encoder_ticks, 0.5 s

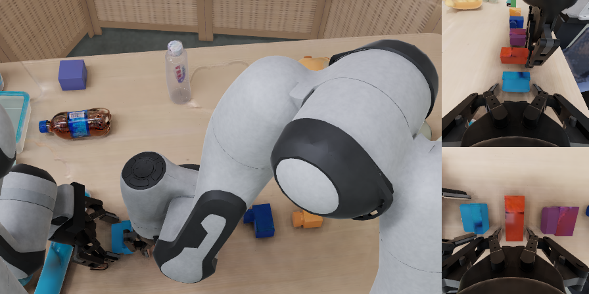R joints 27 21 19 -144 -25 163 24, 289 100 21, 1 0 -100, 0 -100 0, 56. L joints 28 17 -18 -155 -65 140 117, 327 198 17, -1 -67 -74, -100 -1 2, 77. Camera -152 37 1078, 53 -7 -84, -13 -99 0
2358,2282,2264,405,1765,3899,2324,56,2371,2241,1847,288,1307,3643,3384,77

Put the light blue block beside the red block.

2300,2194,2340,384,1865,3837,2248,56,2387,2162,1876,271,1385,3583,3329,77
